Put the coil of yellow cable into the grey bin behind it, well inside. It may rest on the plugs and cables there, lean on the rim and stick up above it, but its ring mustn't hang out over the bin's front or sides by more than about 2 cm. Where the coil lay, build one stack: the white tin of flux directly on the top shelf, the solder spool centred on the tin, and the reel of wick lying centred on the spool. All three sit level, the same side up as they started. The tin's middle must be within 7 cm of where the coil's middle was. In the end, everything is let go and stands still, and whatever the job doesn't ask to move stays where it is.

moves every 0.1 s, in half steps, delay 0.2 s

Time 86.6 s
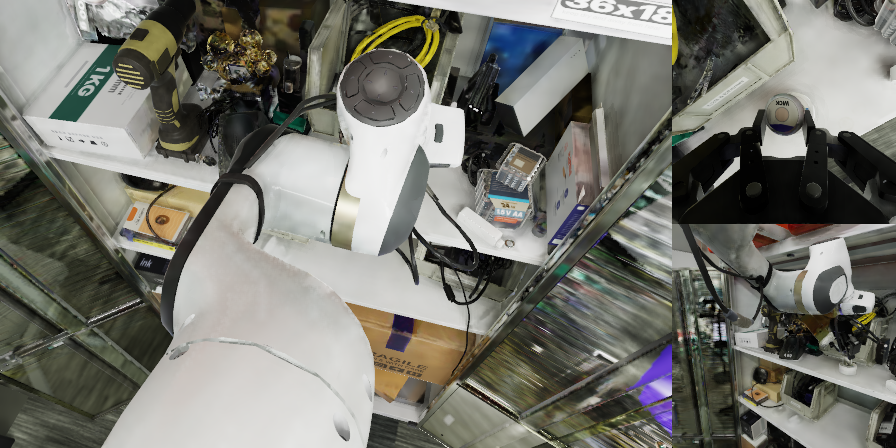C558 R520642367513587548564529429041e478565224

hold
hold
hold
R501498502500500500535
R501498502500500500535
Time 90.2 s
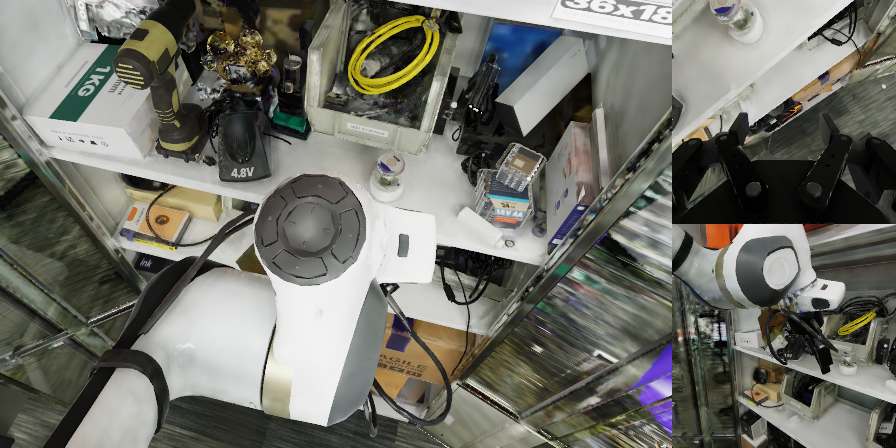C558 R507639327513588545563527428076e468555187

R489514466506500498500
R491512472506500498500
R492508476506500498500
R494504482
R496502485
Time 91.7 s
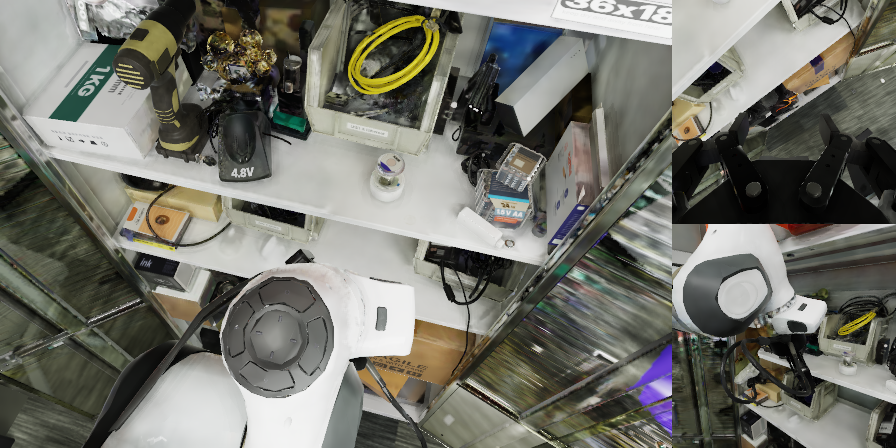C558 R502646314513588546564528428076e465556176

R504496502
hold
hold
hold
hold
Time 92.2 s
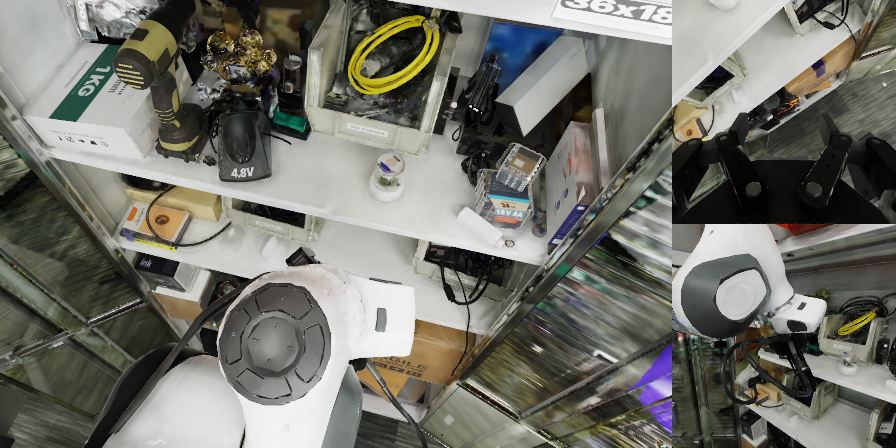C558 R502645315514587548564529429076e465556176

hold
R506496518499492496500
R512494536500486493500
R521490564499476486500
R531488590500468480500
R530492585498470484500
R533496596497468482500
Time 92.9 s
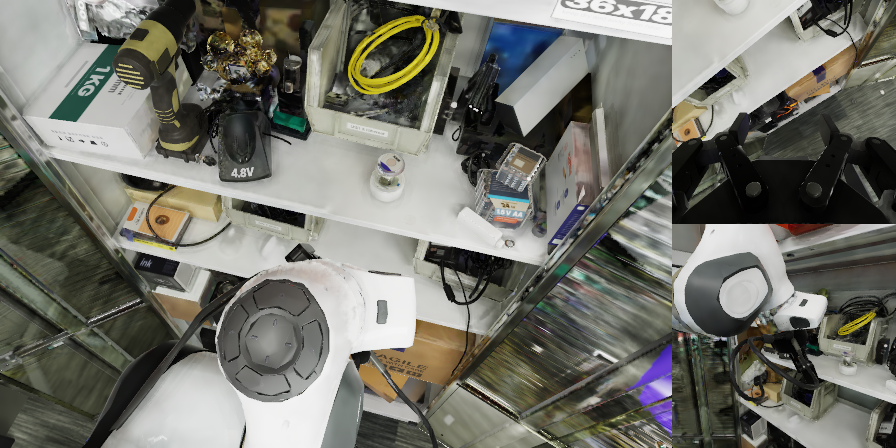C558 R503643318515586549569527433076e465555178

R536496603498466481500
R530496593498470484500
R532496599498468481500
R535496605497466480500
R529496594497470482500
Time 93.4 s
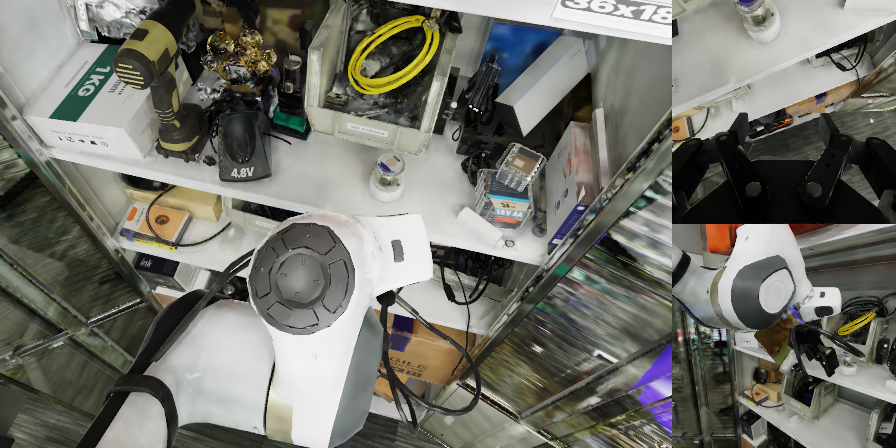C558 R508641330516584552582518446076e469555189

R531496600497468482500
R533496606498466481500
R528498597498470484500
R531506603499472486500
R529514604499476488500
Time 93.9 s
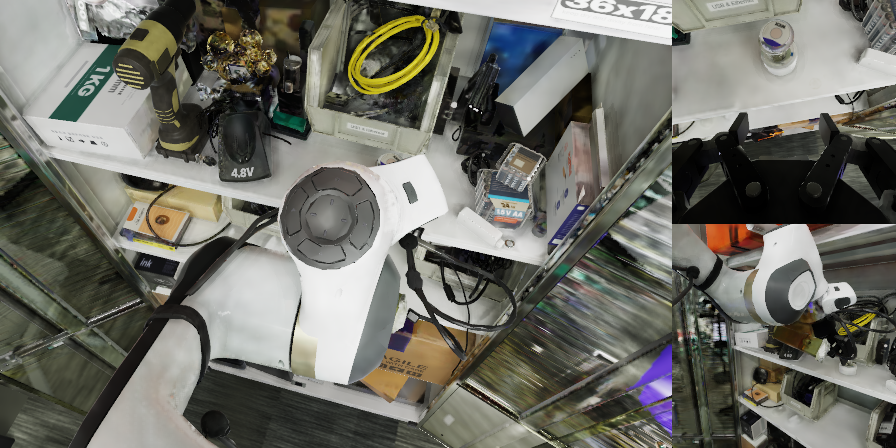C558 R513639344517582555592507461076e472556200

R524516595500480490500
R522522589500486493500
R519524578499490496500
R516522571498492497500
R515520562499492498500
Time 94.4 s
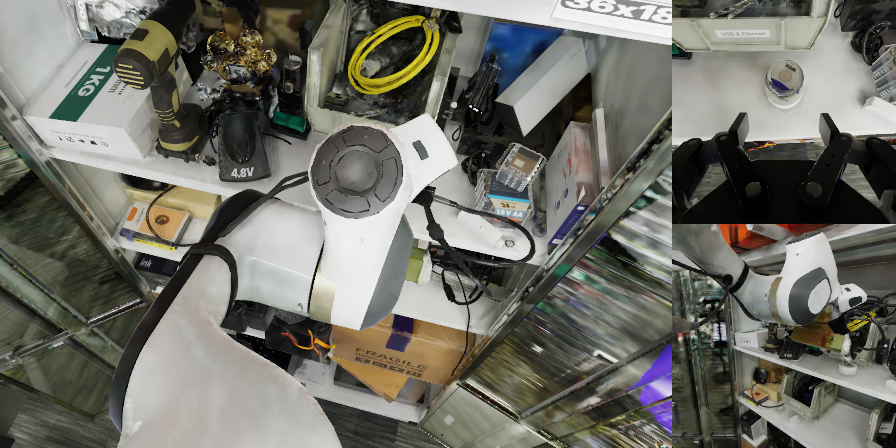C558 R517639356516581557596502471076e475559211

R512518556499494498500
R509518548
R508518544
R509518541
R508518540
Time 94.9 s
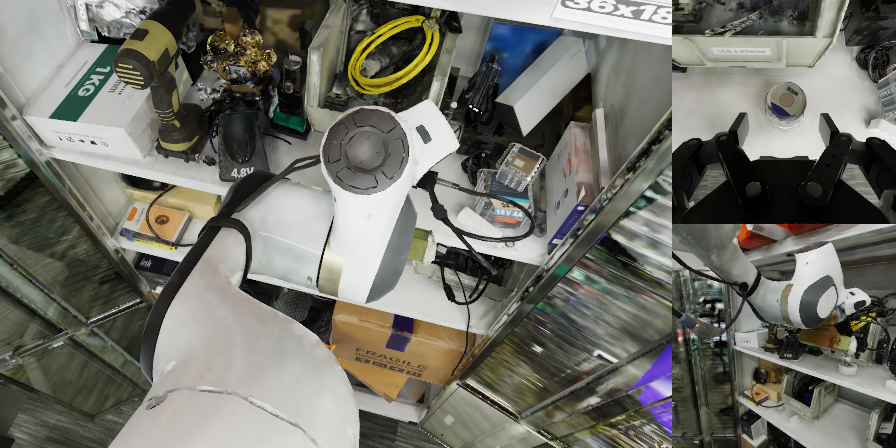C558 R519641363516581557596501472076e476562218

R508518537
R506516531
R505514526
R504512522
R503512520
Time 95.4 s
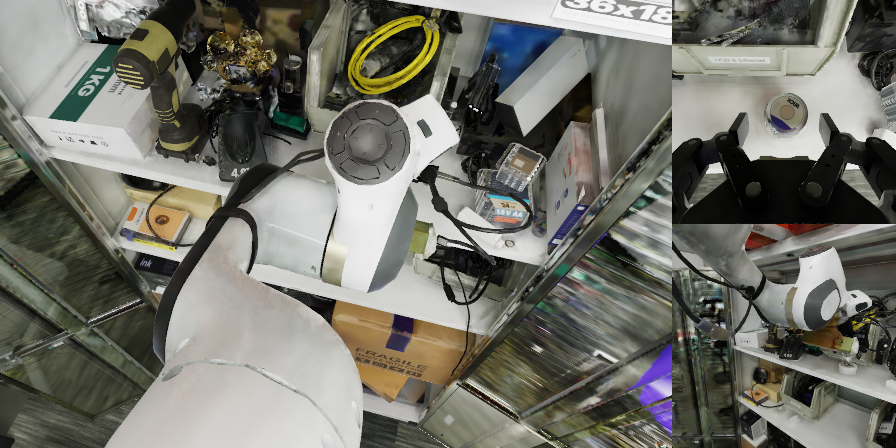C558 R520643366516581557596501472076e477564221

R502512519
R501512517
R501512514
R501508512
R499504506
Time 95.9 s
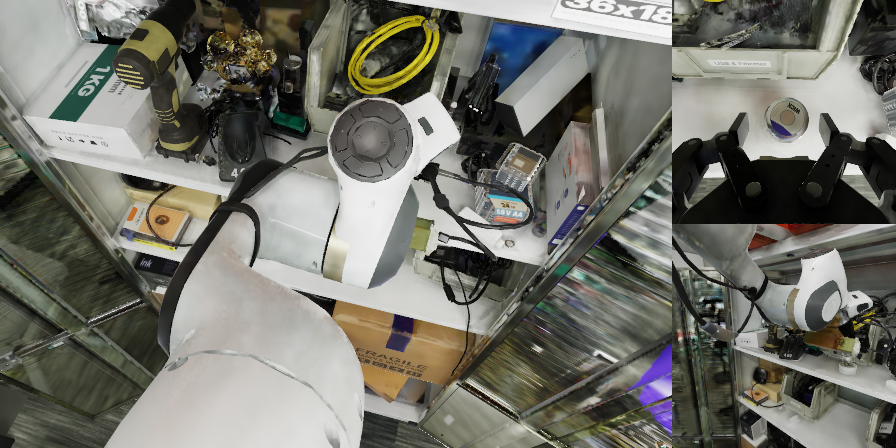C558 R520643368516580557596501473076e477564223

hold
R498498497
R498498494
R499498496
R499500496
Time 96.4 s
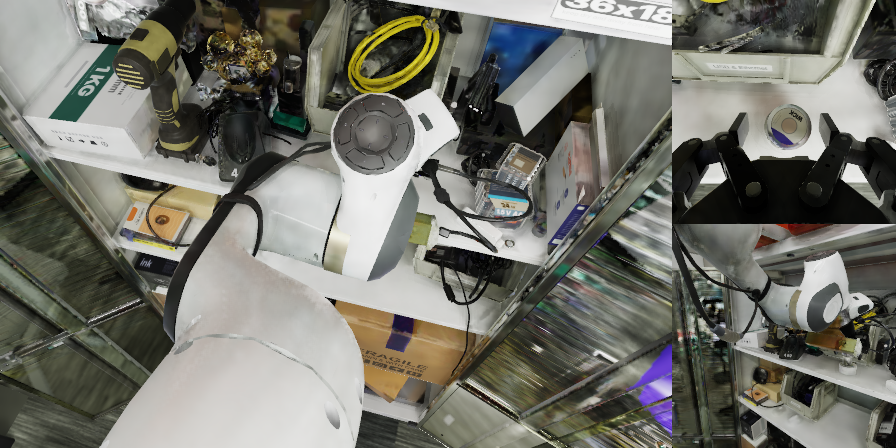C558 R520644369515581557597500474076e477565225

R499498496
R499498496
R499498496
R499498496
R499498496
R499498496
R499498496
R499500496
R499500496
R499502496
R499502496
R499502496
R499502496500500500460
R499502496500500500460
R500502497500500500460
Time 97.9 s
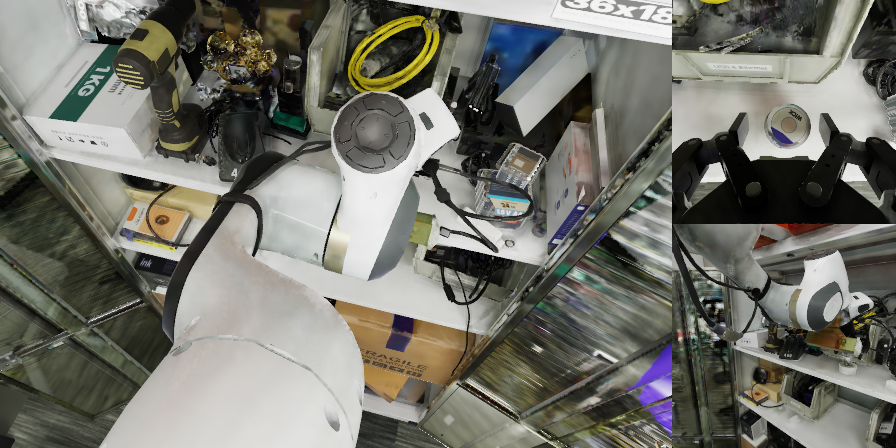C558 R520644369515581557597500474074e477565225

R499500498500500500460
R500500500500500500460
R500500500500500500460
R501500502500500500460
R501500502500500500460
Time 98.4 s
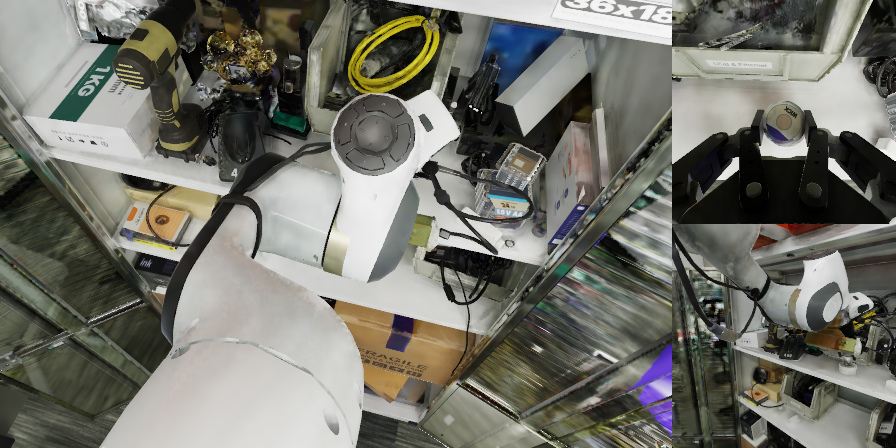C558 R520644369515581556597500474043e477565224

R501500502500500500460
hold
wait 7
R498500501500500500528
R498500501500500500528
R498500501500500500528
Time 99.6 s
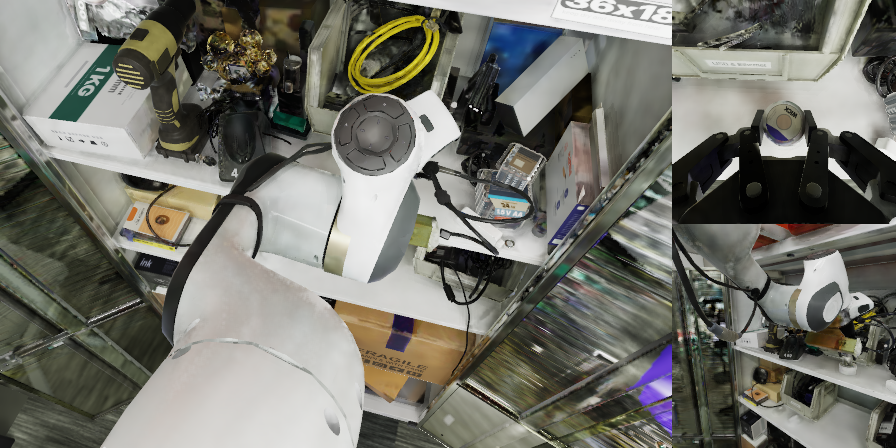C558 R520644368515581556597500474043e477565224

R498500501500500500521
R498500501500500500513
hold
hold
hold
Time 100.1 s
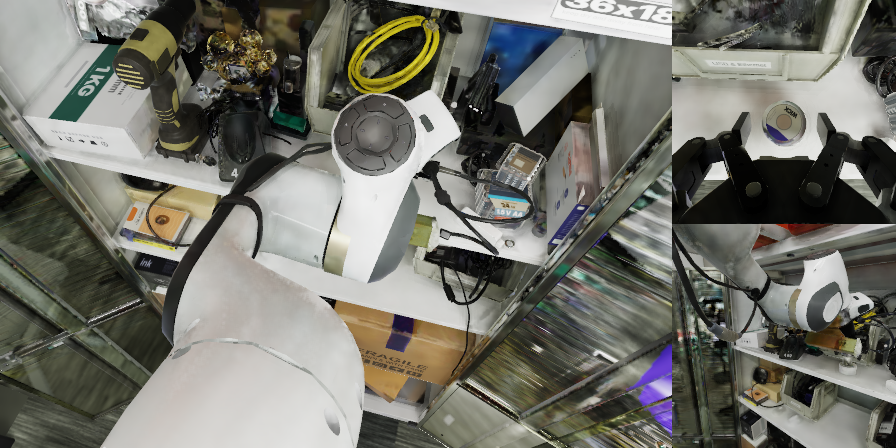C558 R520644368515581556597500474071e477565224

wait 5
R496476485
R493454470
R485432444
R477420417
R468442396
R464468384
R461492379
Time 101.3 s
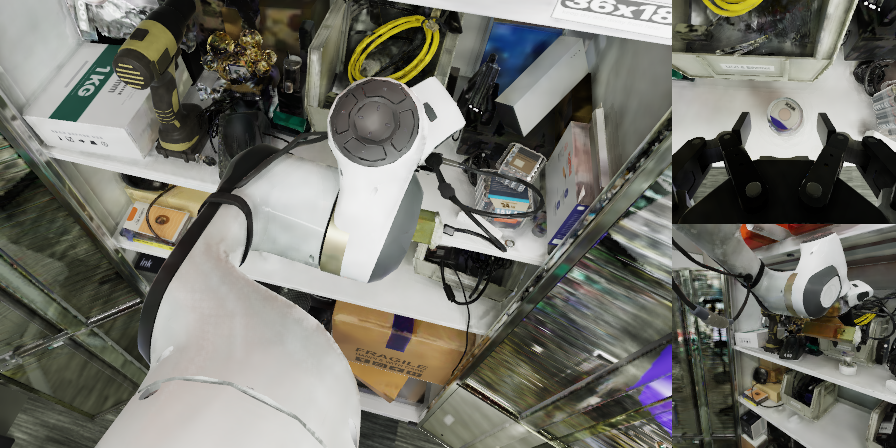C558 R519635364515581557597500475071e476562218

R466504403
R464514407
R465520408
R463526402
R469520420
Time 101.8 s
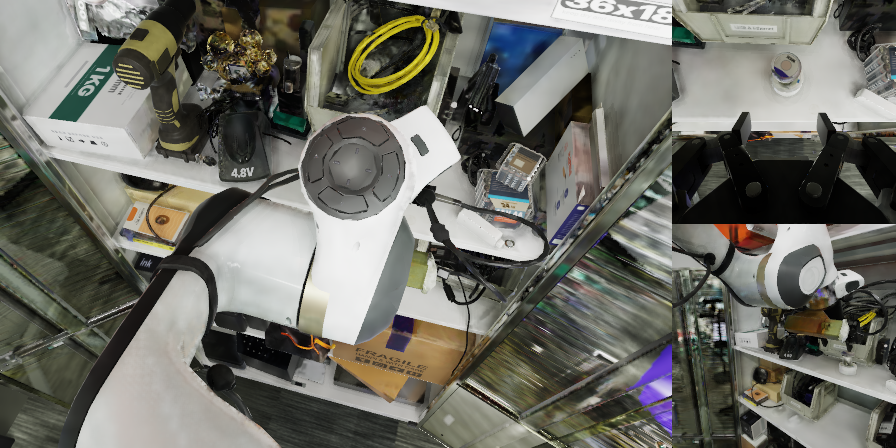C558 R514632347514582555597500475071e472557201

R470522417506502498500
R470524417506502498500
R469530413506502498500
R475524424506502498500
R478520431506502498500
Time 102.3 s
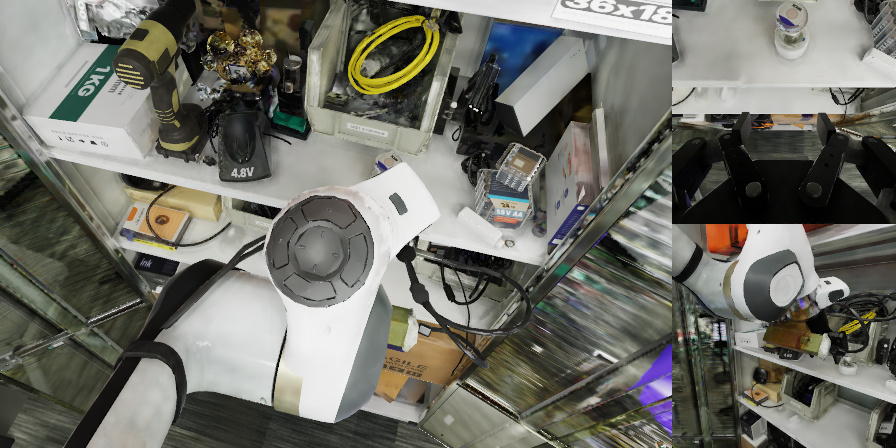C558 R508638333514583555597500475071e470555190

R482516441506502498500
R486512448506502498500
R489510456507502500500
R490506464507502500500
R493504470506502498500
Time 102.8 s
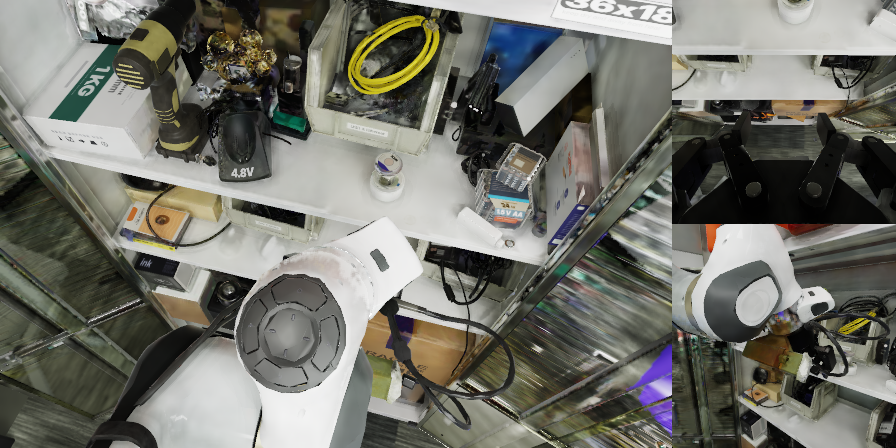C558 R504643322514583554597500475071e468555181

R493502475506502498500
R496502478506502498500
R497500480506502498500
R497500480506502498500
R498498484506502498500
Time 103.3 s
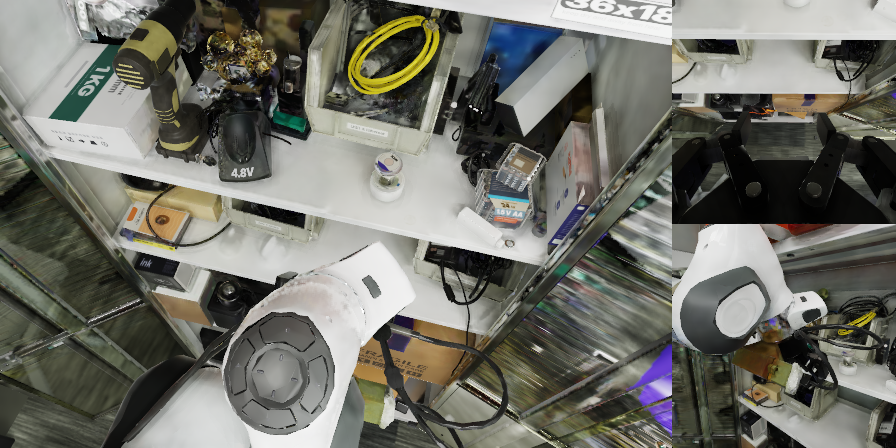C558 R503645317514583554597500475071e467556176

R498496491506502498500
R501494494507502500500
R502492499507504500500
R503492500506504498500
R503492500506502498500
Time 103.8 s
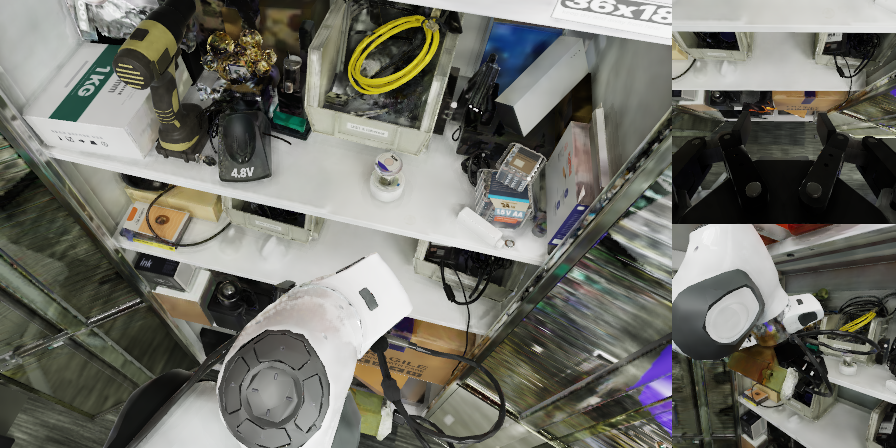C558 R502646315514583555597500475071e466556174

R502494499
R502496499
hold
hold
hold
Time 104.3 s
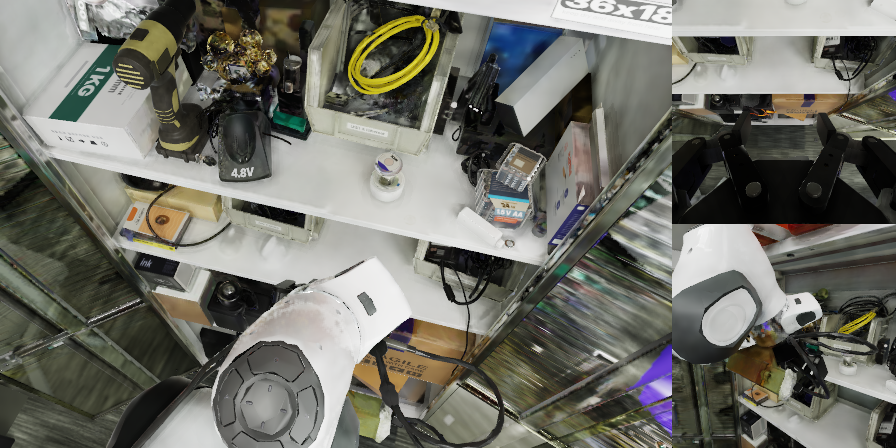C558 R502645315515581556597500474071e466556174

hold
hold
hold
hold
hold
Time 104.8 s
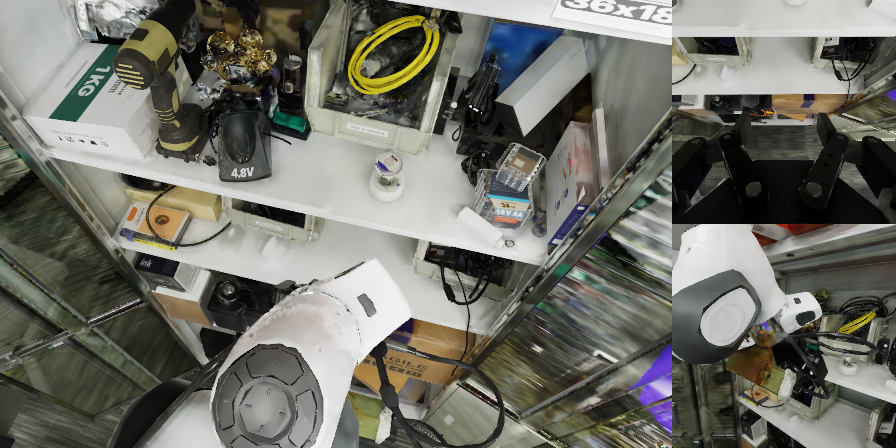C558 R502645315515581557597500474071e466556173

hold
hold
hold
hold
hold
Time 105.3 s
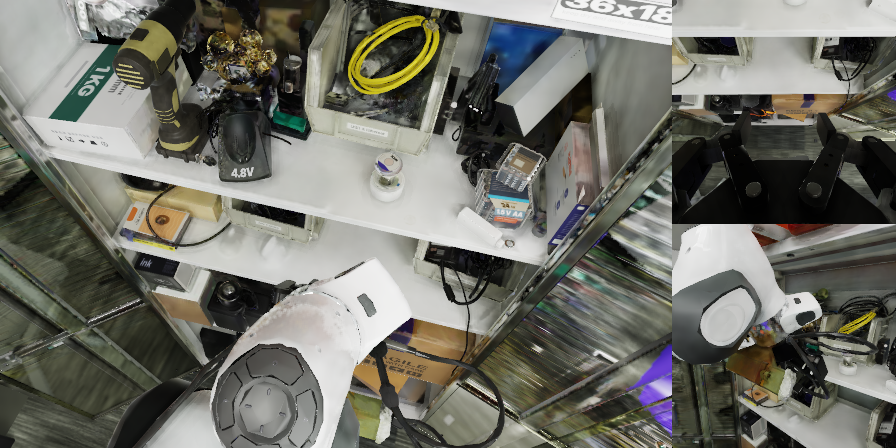C558 R502645315515581557597500474071e466556173

hold
hold
hold
hold
hold
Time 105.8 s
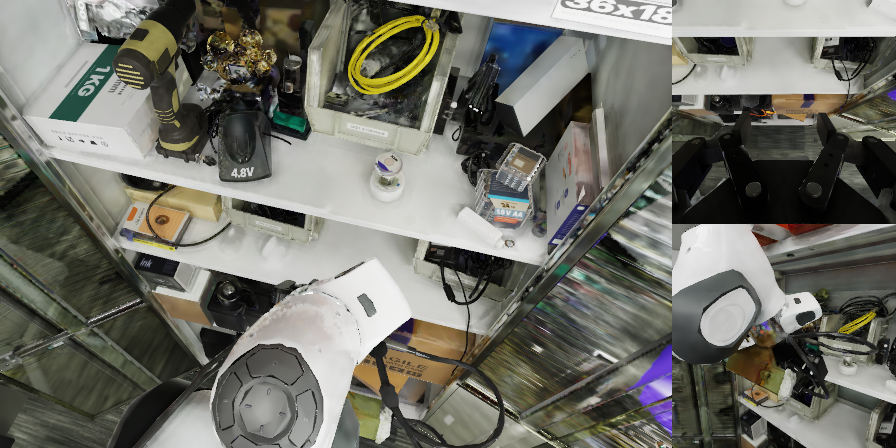C558 R502645315515581557597500474071e466556173

done
